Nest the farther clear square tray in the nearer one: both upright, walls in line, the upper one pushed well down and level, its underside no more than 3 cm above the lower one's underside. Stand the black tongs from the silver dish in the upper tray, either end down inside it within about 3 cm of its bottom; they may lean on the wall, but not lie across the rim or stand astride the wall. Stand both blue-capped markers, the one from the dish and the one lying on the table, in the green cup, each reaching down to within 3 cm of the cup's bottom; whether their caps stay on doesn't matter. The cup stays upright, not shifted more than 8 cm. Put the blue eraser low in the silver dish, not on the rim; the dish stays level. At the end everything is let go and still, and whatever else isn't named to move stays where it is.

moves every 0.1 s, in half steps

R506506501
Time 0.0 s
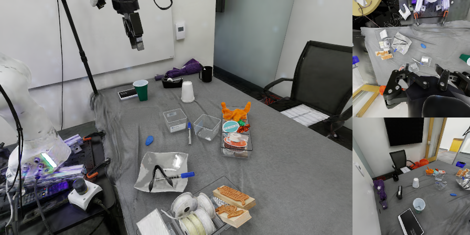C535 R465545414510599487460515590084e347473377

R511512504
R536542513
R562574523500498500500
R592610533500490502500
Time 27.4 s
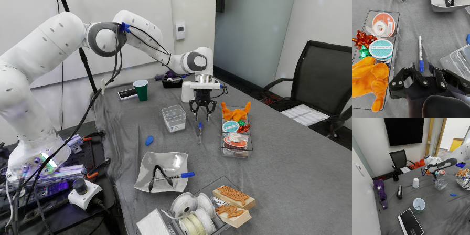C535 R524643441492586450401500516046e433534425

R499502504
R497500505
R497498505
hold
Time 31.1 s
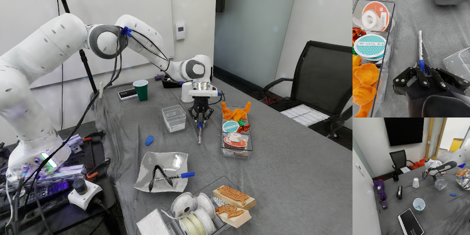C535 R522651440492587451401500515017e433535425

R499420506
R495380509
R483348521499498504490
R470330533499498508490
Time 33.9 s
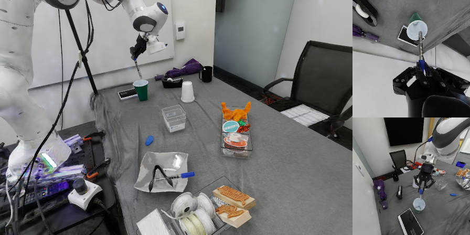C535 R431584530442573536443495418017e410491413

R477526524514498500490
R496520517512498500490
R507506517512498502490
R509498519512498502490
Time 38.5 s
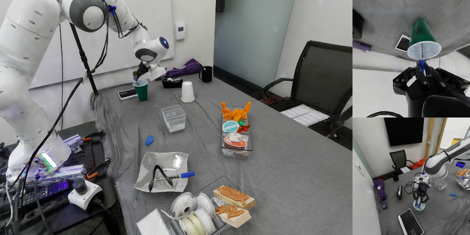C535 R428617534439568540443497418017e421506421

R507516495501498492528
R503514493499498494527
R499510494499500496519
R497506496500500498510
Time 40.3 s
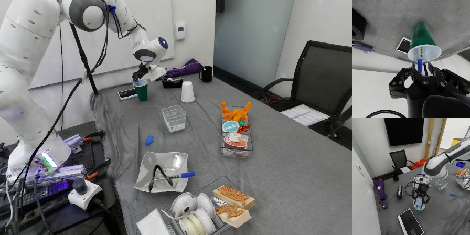C535 R429619533441570540444500417045e421505421

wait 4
R505486495
R511474490
R522452468
R526434446
R530430405494502503500
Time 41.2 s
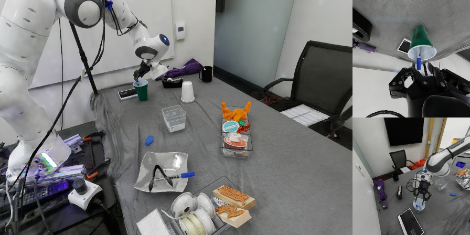C535 R432616531443571541443501418045e420503419

R532434374492504501500
R528454344490508499500
R523470327488510498500
R515488318483516496500
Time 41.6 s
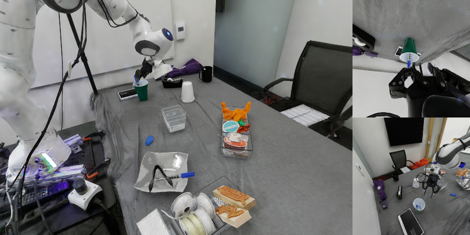C535 R441609508446575539438497421045e414491407

R513498316479520495500
R510504319476522491500
R510506323476526489500
R514508324478528487500
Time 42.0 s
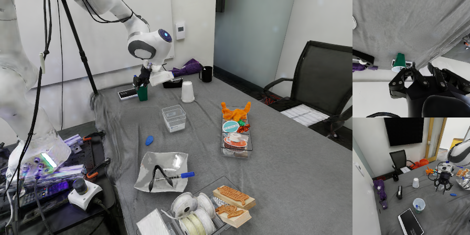C535 R445611480454581535430490430045e404482400

R519512325478530485500
R521514327477530483500
R523516327479530483500
R525516326479530481493
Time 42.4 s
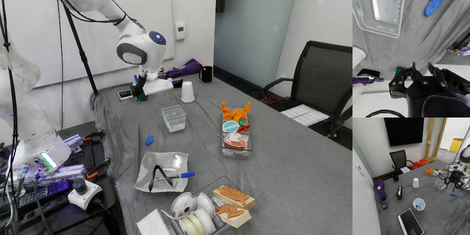C535 R450614453465588533418488444044e393476395

R527516324479530481493
R528516322479530481493
R529516324479530481500
R531518324479530481500
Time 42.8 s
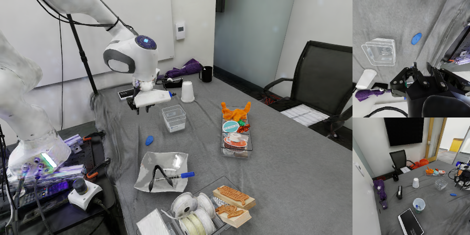C535 R455616426479594529408492461036e385473391

R531518326481530481500
R531520328481530483495
R533520327483530482495
R535522327485528482500
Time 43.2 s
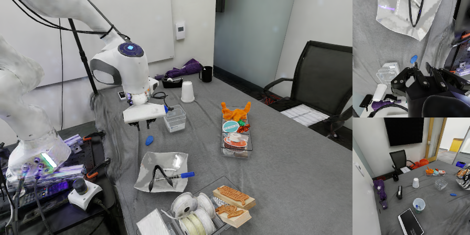C535 R459619399493597523402498478031e382472387

R537524325487526484500
R538528322490522485500
R540534322492518489500
R543544326493512493500
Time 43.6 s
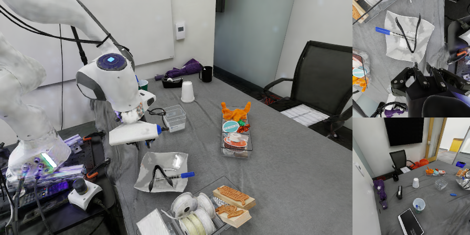C535 R463621372505598518401506492031e383473382

R548554331495508497500
R549558365
R547562396
R542556439
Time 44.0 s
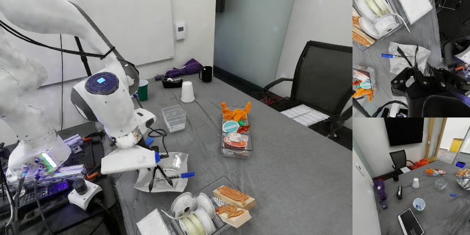C535 R465626353507598517400508496031e391475376

R536546470
R530534487
R527524494
R526516496
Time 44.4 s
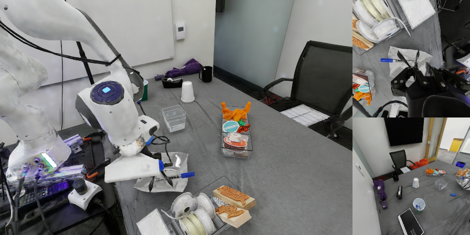C535 R466629350506598517400507495031e395477374

R526514496
R524514496
R524514496
R520514497
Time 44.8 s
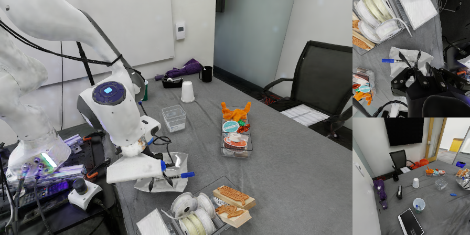C535 R468629350506598517400507494031e397478373

R514512500
R508508501
R504504501
hold
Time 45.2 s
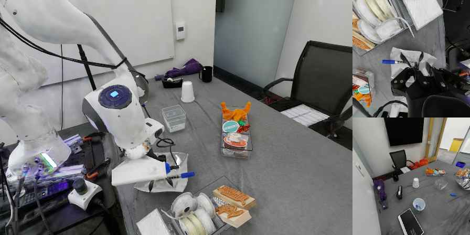C535 R470631350505598517400506494031e399479373

R498496500
R498494500
R498494500
R498494500
R498494500
R498494500
R498494500
R498496502
R496496503
R496498503
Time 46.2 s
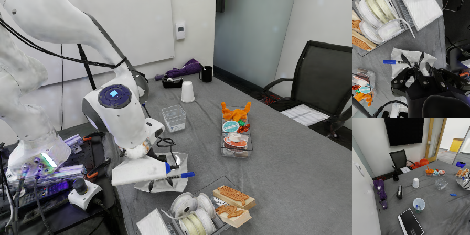C535 R470631350506598517400507494031e399479373

R494500503
R494500503
R494500503
R494500503
R494500503
hold
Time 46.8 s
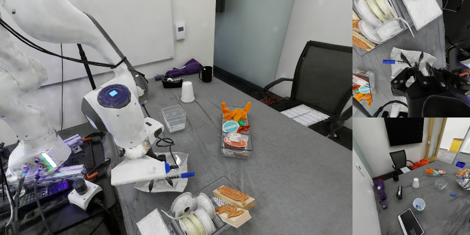C535 R470631350506598517400507494031e399479373

hold
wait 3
R504506499
R506514499502500502500
R508528499507502503500
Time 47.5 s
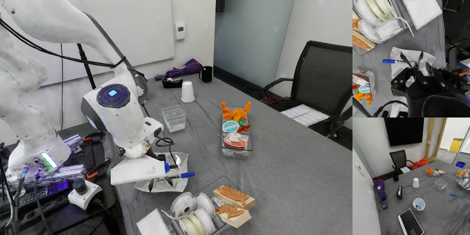C535 R469631350506598517400507494031e399479373

R512544496509504505500
R512552496507504505500
R516554496505502503500
R516548498
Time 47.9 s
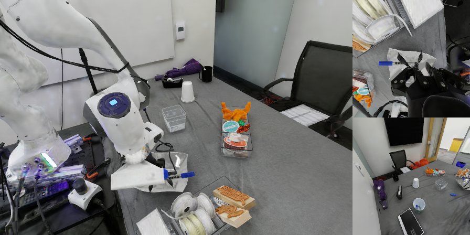C535 R468635351505598520400506496031e401481371

R518538497
R515528494
R515522492
R515518492
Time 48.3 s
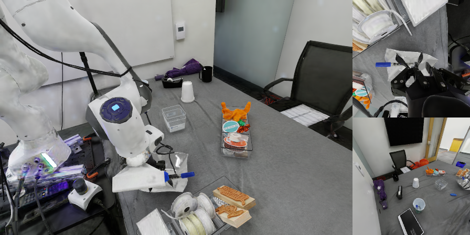C535 R468638352504598521400505496031e404482370

R517516489
R517516491498500500470
R517516491498500500470
R517516491498500500472
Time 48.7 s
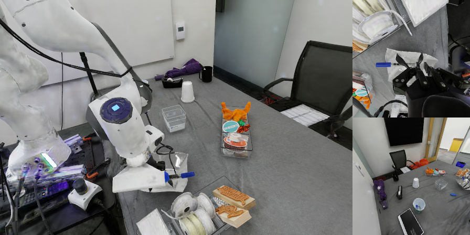C535 R469638351504598521400505496014e404482370

R515514492498500500481
R511512494500500500491
R504510497
R500508498
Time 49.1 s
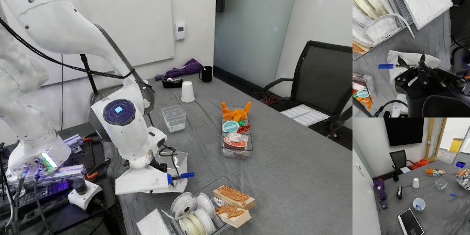C535 R471638350505598520400506496004e405483369

R496508501
R496508503
R496506503
R496506503
R496506503
R497492505
R497476505
R496438515499506504496
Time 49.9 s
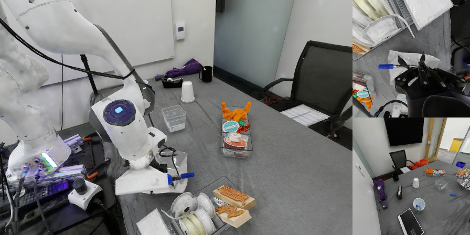C535 R471638350505598520400506496004e405483370

R498400525497510507496
R493370552494522513496
R489350576490532518496
R483356602487546522496
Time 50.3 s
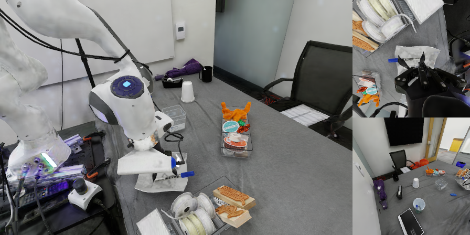C535 R475625356502598517400501506004e397478375

R473372617483554525496
R466396626478562528496
R462412629474568528496
R465426631472570528496
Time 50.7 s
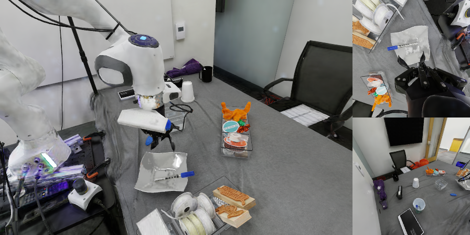C535 R476612373496599510405493531004e387474382

R470430628470572527496
R478434625465572525496
R483436620463572524496
R489442619459572520496
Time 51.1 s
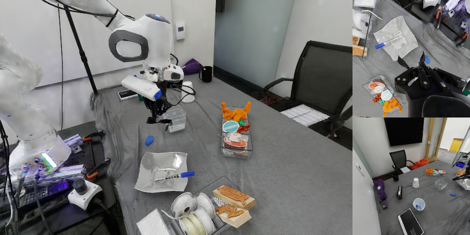C535 R474604396486599501422488562004e384473387

R493448618456572519496
R497458620454572517496
R501466619452572517496
R504474623452568515496
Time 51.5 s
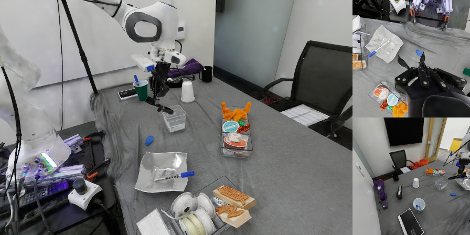C535 R473598421475596490452497588004e390475392

R509478628453564513496
R513492626459550510496
R514502621463540508496
R514514583470526504496
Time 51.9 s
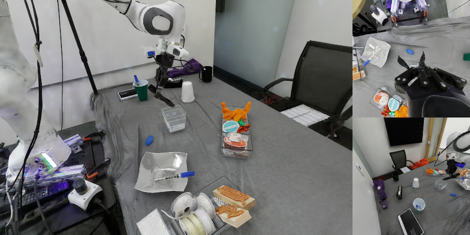C535 R473597441468594485472506596004e401480398

R511520549476518504496
R510514513480512501496
R506504489482508501496
R505490479484506500496
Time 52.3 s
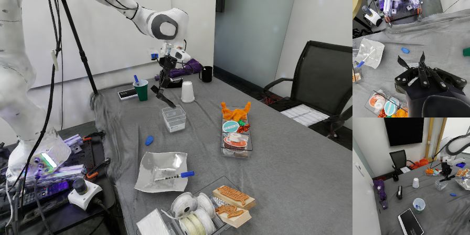C535 R475604450465592483477509597004e409486402

R500482476484504498496
R498476476484504498496
R498476474484504498496
R496476474484504498496
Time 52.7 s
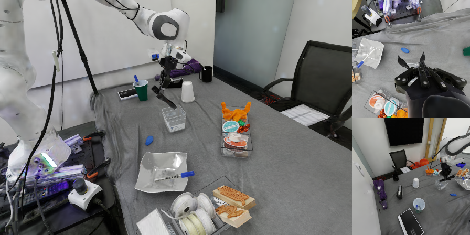C535 R475604450465592483478510597004e410486402

R496476474484504498496
R495480481488502498496
R496484486492502499496
R497488490
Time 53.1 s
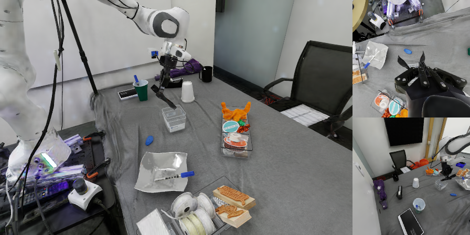C535 R475602448465591478479515597004e409486402

R497492492
R497496494
hold
hold
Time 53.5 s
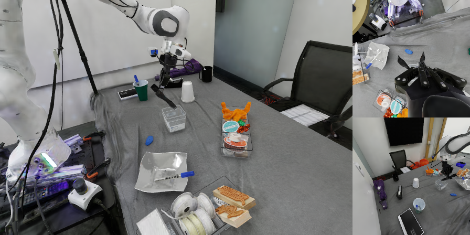C535 R475601447465591477480516597004e409486402

R496502499
R496502499
R496502499
R496502499
R496502501
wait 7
R505512503
R507522505
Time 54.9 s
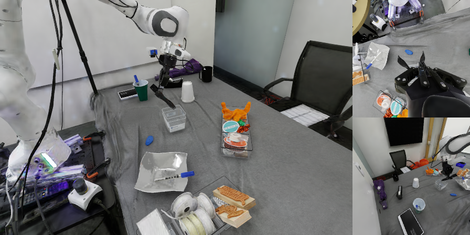C535 R475601447465591477480517596004e409486402

R509548509
R512574510
R514596510502500498496
R513608508
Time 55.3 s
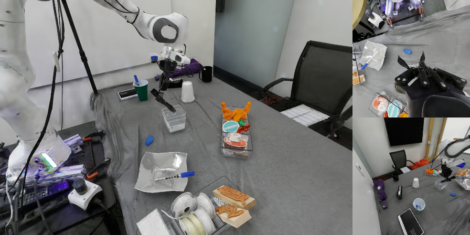C535 R474609448465591478480515597004e411488403

R513600506
R513588504
R510564502
R508546503
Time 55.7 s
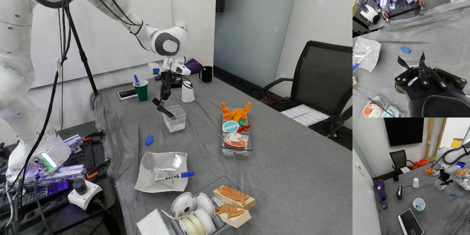C535 R474620448464591478479515597004e415491404

R506530501
R506520499
R506516499
R506514499
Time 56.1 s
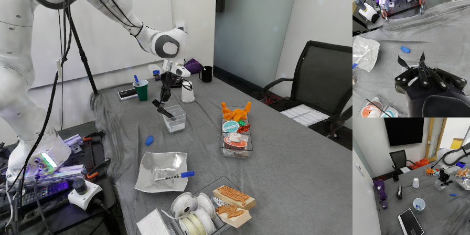C535 R474621448465591479479514597004e416492405

R506514499
R506512499
R504512499495502497524
R504510499498502498524
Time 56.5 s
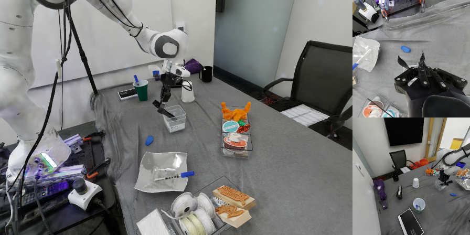C535 R474622447466591478479516597006e416492405

R502508502498502500522
R504504501500500500513
R504500501500500500505
R507498503
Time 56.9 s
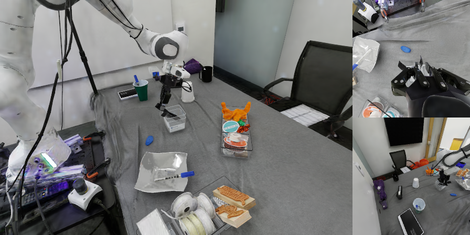C535 R474623447466591477480517597028e417493405

R505496503
R505496503
R505496503
R502498502
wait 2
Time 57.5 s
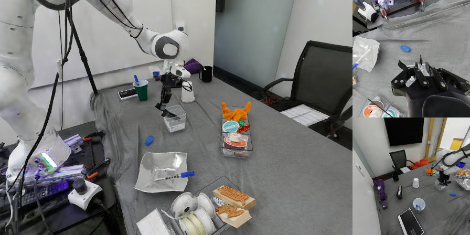C535 R475623447466591477480516597028e417493405

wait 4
R502484502
R506466501
R517434491
R524406482
R535404448502504502500
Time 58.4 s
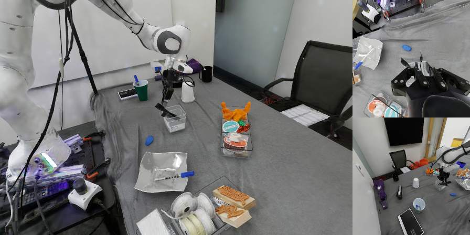C535 R479617447467591477481518597028e416492404

R542412417504504501500
R546446374509510505500
R548476347513514506500
R546502331517520508500
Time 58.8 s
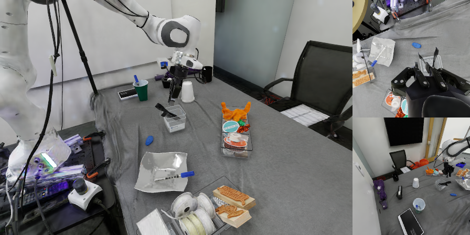C535 R488609429466592479487518598028e415489399

R539516328519524507500
R536526333521526507508
R537534339523526507508
R540538345523526505509
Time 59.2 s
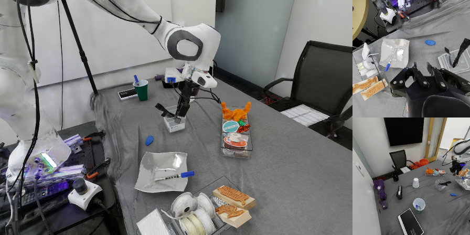C535 R495612400461591488500513599037e418491389

R546540348523526505500
R550542347523526503505
R552544347523524503500
R546548350519518503500
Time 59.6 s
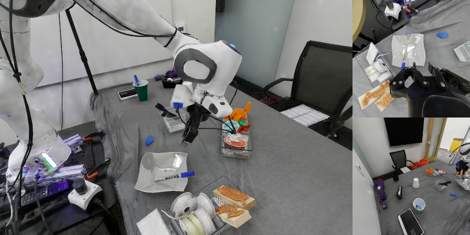C535 R501618373459591499514507599042e424496380

R543552352517514504500
R533552392515508504500
R524550428515504504500
R516538471514502502500
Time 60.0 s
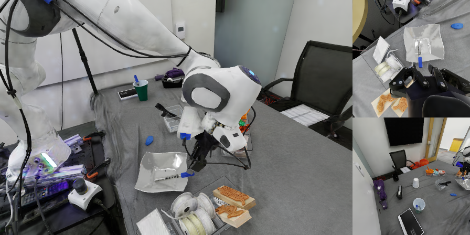C535 R504626353457590503519506598042e430505372

R510524497512500502500
R507508509512500500500
R506496511512500498500
R504492512512500498500
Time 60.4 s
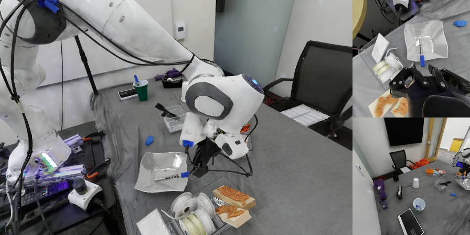C535 R505629352457590503519505598042e432508371

R504490512512500498500
R502492512512500500500
R500492512512500500500
R499494508508500501500
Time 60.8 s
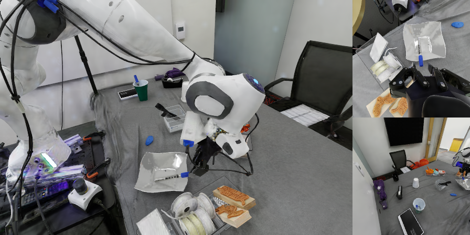C535 R505628354457590506519503598042e432508371

R500496502
hold
hold
hold
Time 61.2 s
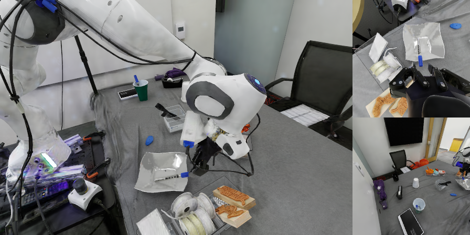C535 R505628354457590507519501598042e432508371

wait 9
R498506500
R500512500
R498524502500498500500
R497536505
